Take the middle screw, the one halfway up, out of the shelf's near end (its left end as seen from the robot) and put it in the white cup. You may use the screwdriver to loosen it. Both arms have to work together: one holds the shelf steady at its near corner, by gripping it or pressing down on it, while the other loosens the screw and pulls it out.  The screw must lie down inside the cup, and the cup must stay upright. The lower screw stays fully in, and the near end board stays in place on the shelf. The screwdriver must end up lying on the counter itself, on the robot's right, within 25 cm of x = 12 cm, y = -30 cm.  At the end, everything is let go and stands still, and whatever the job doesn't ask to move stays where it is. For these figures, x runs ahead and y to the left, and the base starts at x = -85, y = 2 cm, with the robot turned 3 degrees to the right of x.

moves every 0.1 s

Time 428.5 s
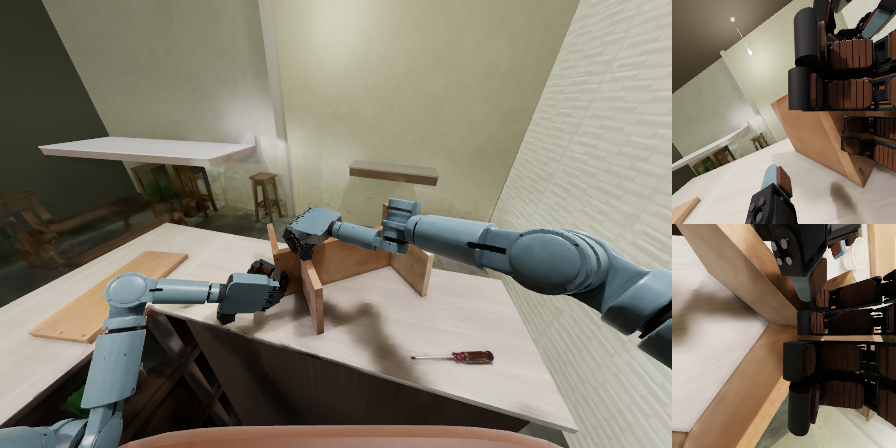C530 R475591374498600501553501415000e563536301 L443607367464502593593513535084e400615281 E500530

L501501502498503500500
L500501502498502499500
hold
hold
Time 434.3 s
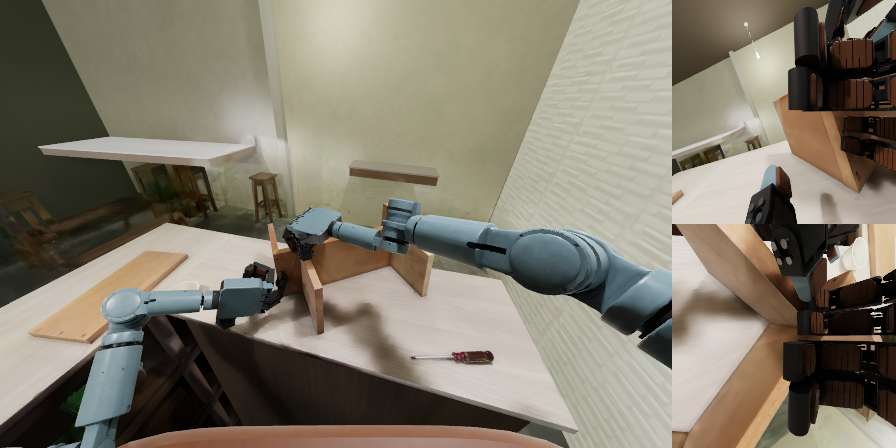C530 R475591374498600501553501415000e563536301 L442610367467503594594498533085e400619275 E500530

L500502499501500497500
hold
hold
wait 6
L500501500501500499500
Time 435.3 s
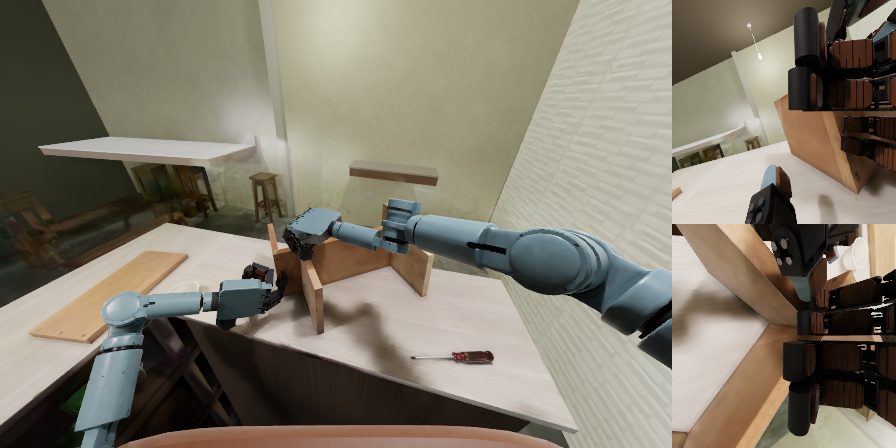C530 R475591374498600501553501415000e563536301 L442610367467502594594495534085e401620273 E500530

L500502500502500497500
L500503500501500496500
L500503500
hold
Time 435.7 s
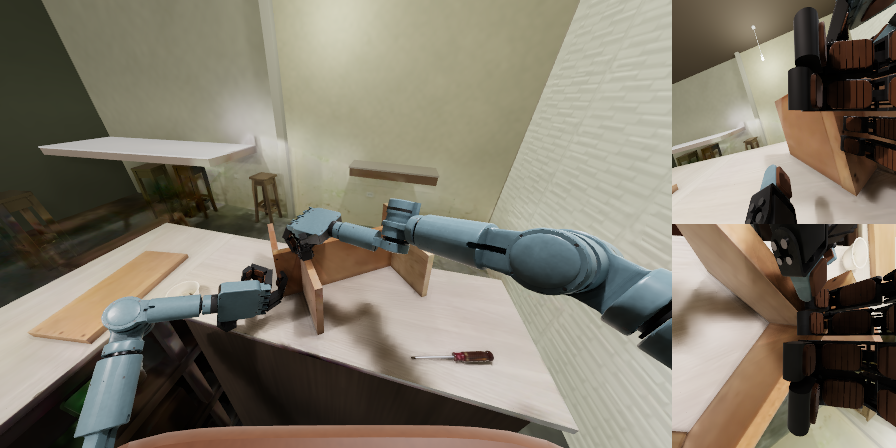C530 R475591374498600501553501415000e563536301 L442611367467502594594491533085e401621271 E500530

hold
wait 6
L500501499502500497500
L499502499503500495500
L499502499501500497500
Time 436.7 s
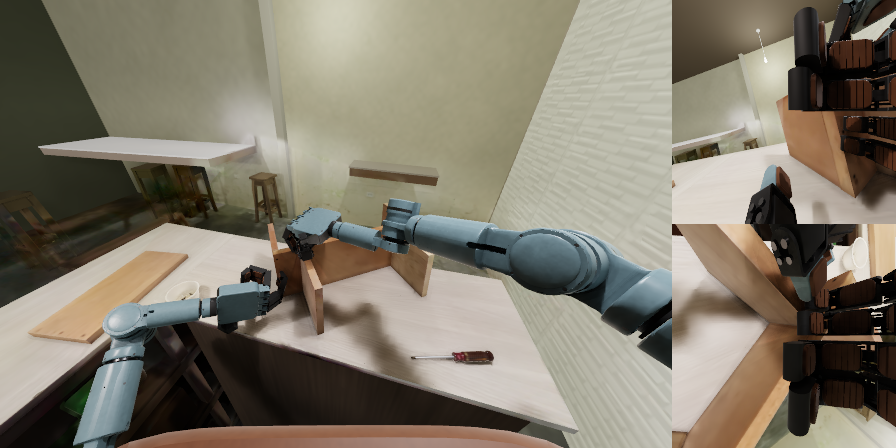C530 R475591374498600501553501415000e563536301 L441612366467502594593486533085e402622269 E500530

hold
hold
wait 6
L501501500500500498500
L501502500500500497500
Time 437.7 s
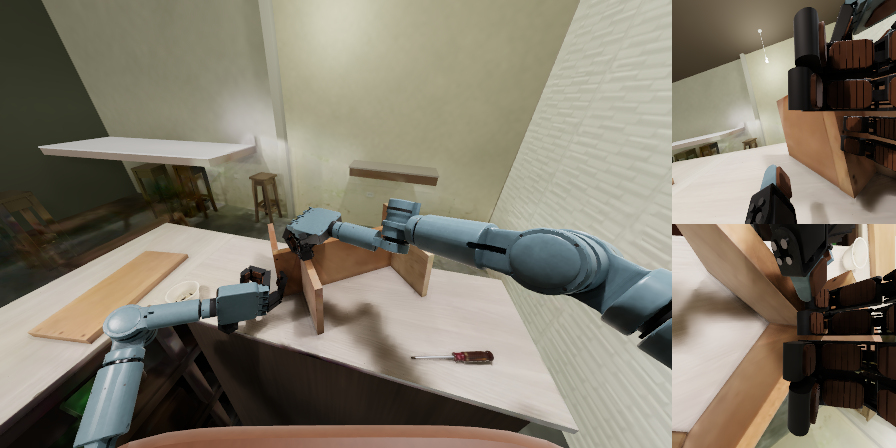C530 R475591374498600501553501415000e563536301 L441612366467502594593484533085e402623269 E500530

L501502500499500497500
hold
hold
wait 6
L500501499501500499500
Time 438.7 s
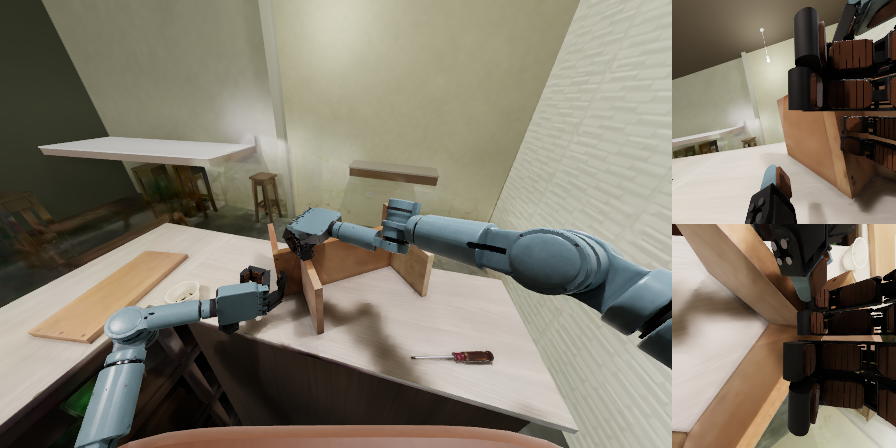C530 R475591374498600501553501415000e563536301 L442612367467503594593482533085e403623268 E500530

L500502499502500497500
L500503500501500497500
L500503500501500497500
hold
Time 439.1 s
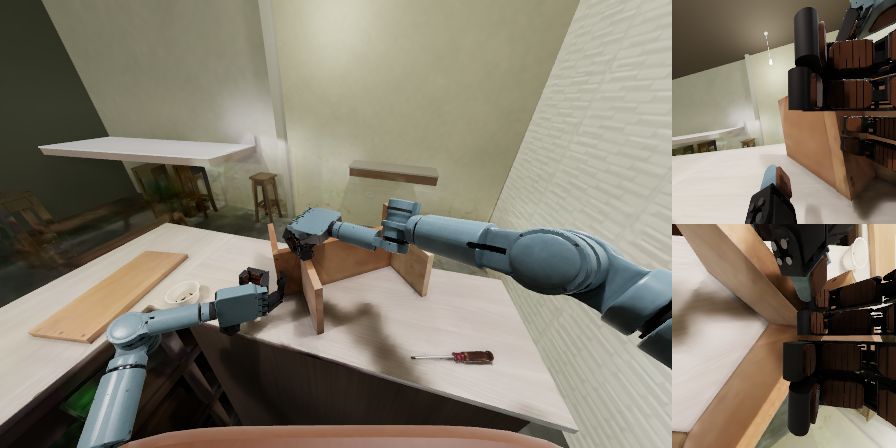C530 R475591374498600501553501415000e563536301 L442613367467502594592478533085e404624267 E500530

hold
hold
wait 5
L500501500500500499500
L500502500501500497500
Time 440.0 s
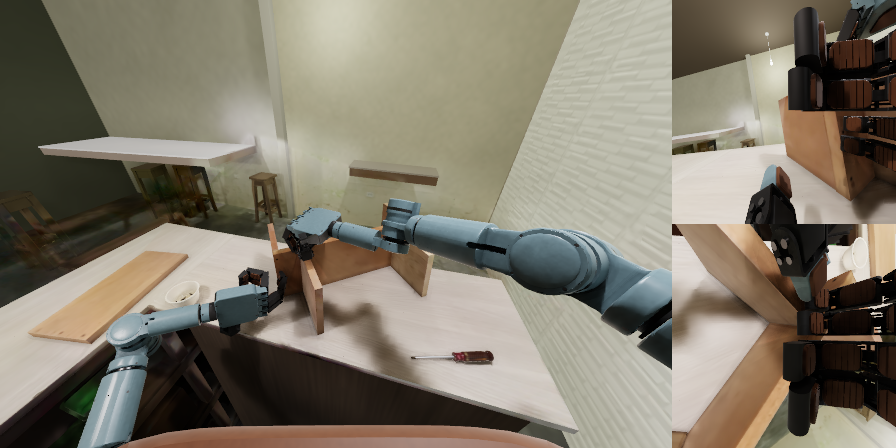C530 R475591374498600501553501415000e563536301 L442613367467502594591476533085e404624266 E500530

L501502500502500496500
L501503500501500496500
L500503499
hold
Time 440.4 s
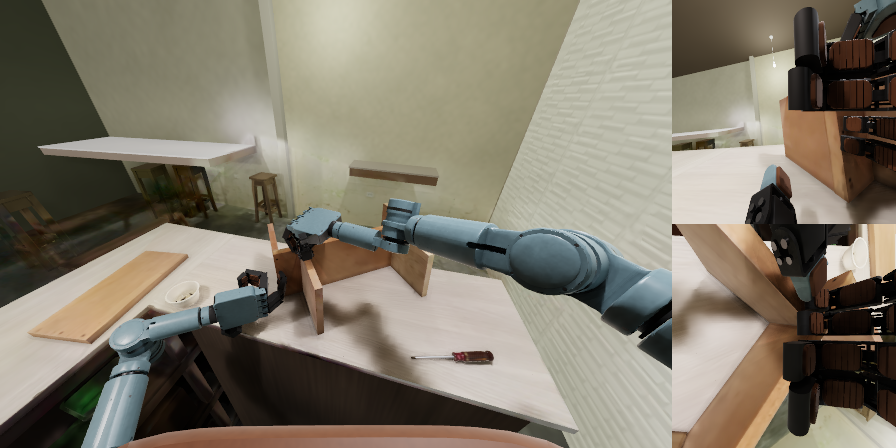C530 R475591374498600501553501415000e563536301 L442614366467502594590472532085e405624265 E500530

hold
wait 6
L501501500501500498500
L501502500502500496500
L501503500501500496500
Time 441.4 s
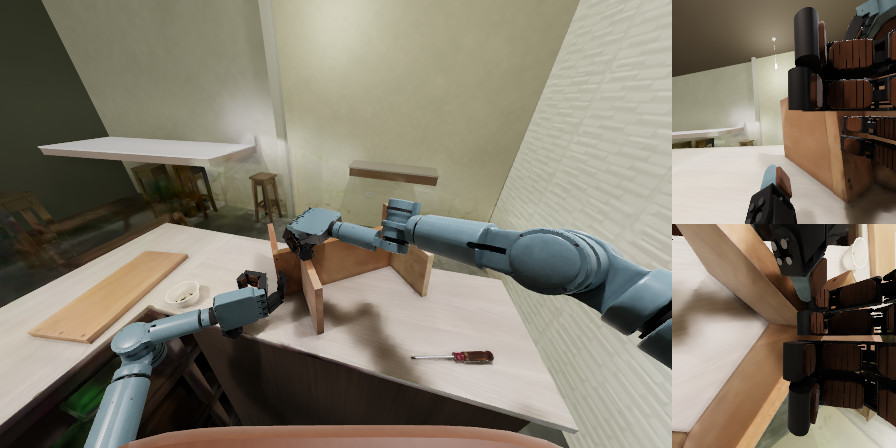C530 R475591374498600501553501416000e563536301 L442615366467502594589468532085e406625264 E500530

L501502500500500497500
hold
hold
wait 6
L500501500501500498500
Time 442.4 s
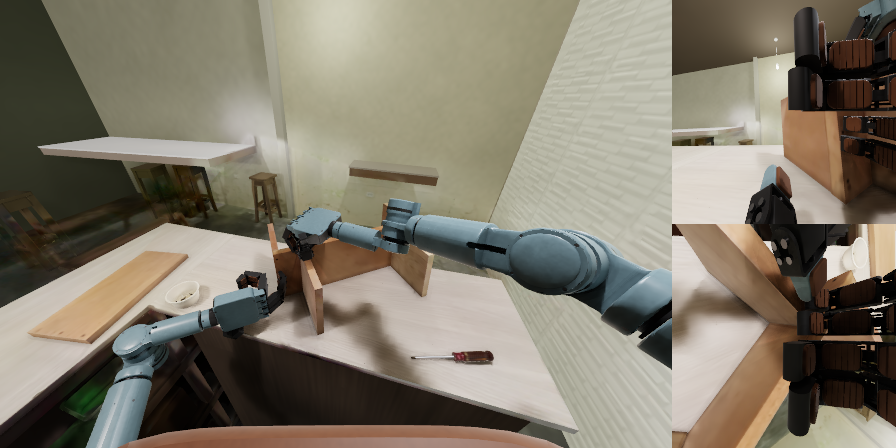C530 R475591374498600501553501416000e563536301 L442615367467502594588466532085e407625263 E500530

L500502500502500497500
L501503500501500497500
L501503500501500496500
L500502500501500497500
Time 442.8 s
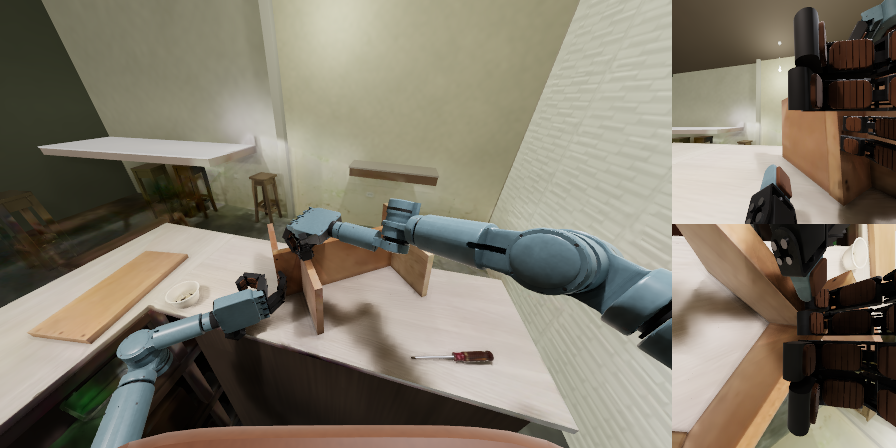C530 R475591374498600501553501416000e563536301 L442616367467502594587462531085e408625263 E500530

hold
hold
hold
hold
hold
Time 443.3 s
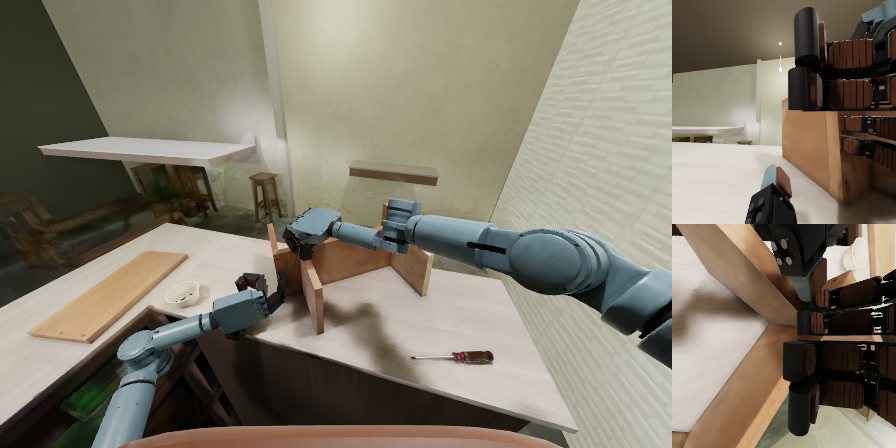C530 R475591374498600501553501416000e563536301 L442616367467502594587461531085e408625262 E500530

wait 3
L501500499
L501501498
hold
hold
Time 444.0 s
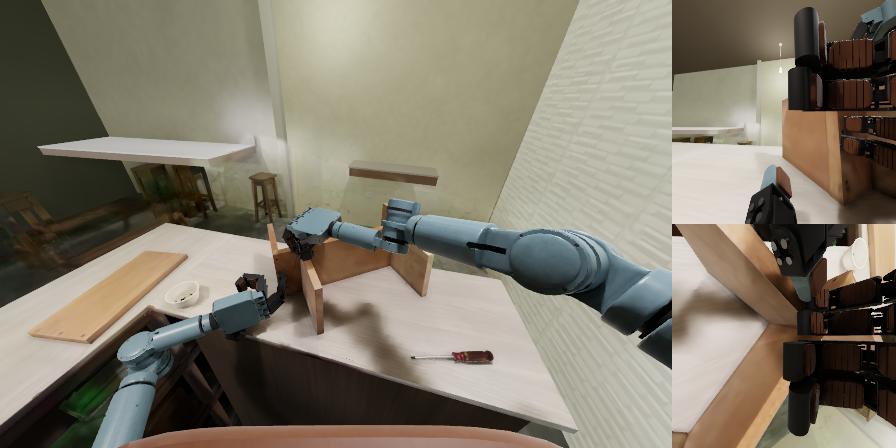C530 R474591374498600500554501416000e563536301 L442616366467501594587461531085e409625262 E500530

hold
hold
hold
hold
hold
hold
L501500499
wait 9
L501500498
L501500498
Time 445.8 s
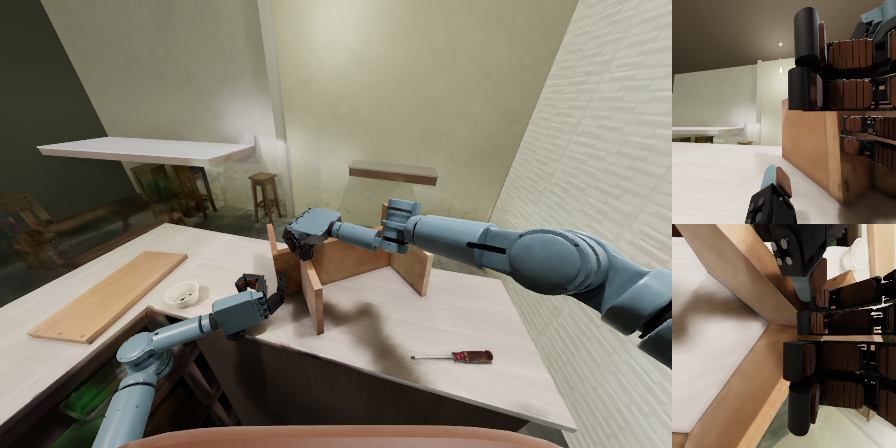C530 R474591374498600500554501416000e563536301 L442616366466501594586461531084e409625262 E500530

hold
hold
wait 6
L501501499501500499500
L501501498501500497500
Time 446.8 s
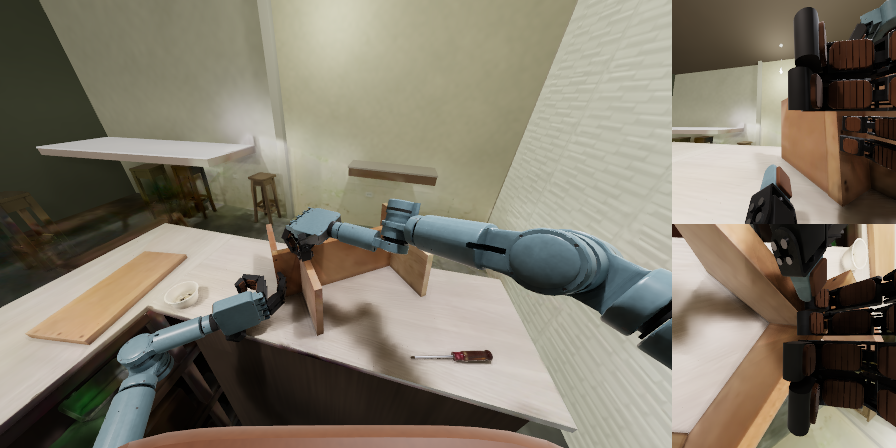C530 R474591374498600500554501416000e563536301 L442616366466501594586459531084e409626261 E500530

L501502498501500497500
L501502499
hold
hold
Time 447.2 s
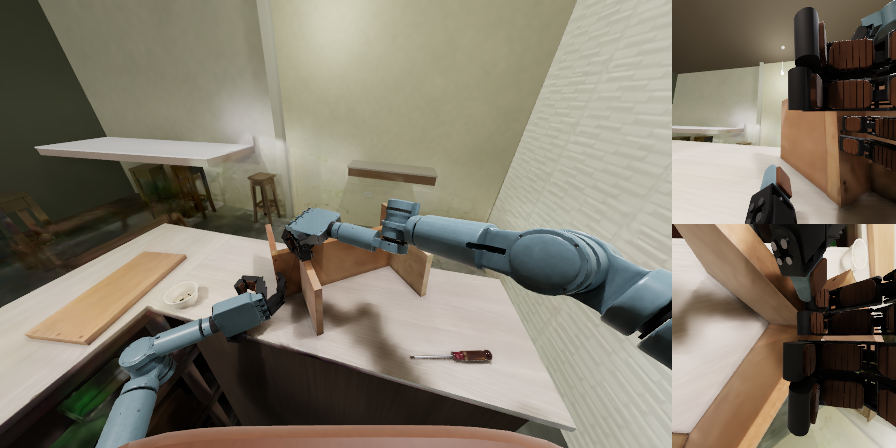C530 R474591373498600500554501416000e563536301 L442616366466500594585457531084e410626260 E500530

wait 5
L502501499500500499500
L502501498500500498500
L501502498501501497500
L501502498
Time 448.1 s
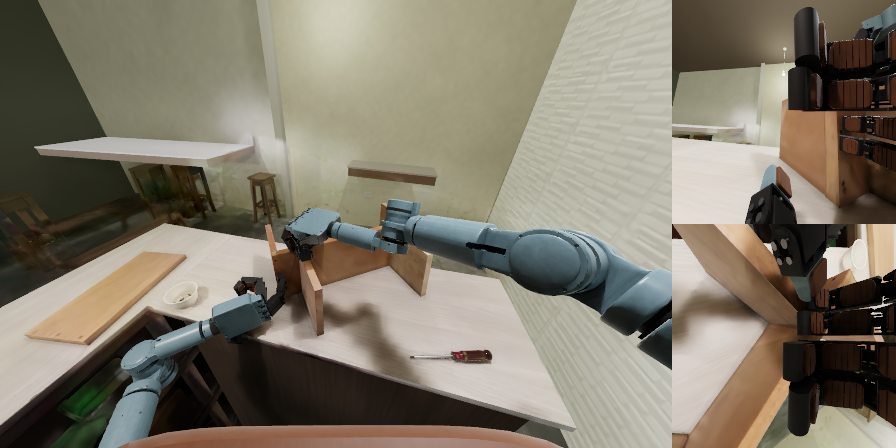C530 R474591373498600500554501416000e563536301 L442617365466500594584455530084e410626260 E500530

L501501499
hold
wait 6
L501499499498500503500
L500497498497500506500
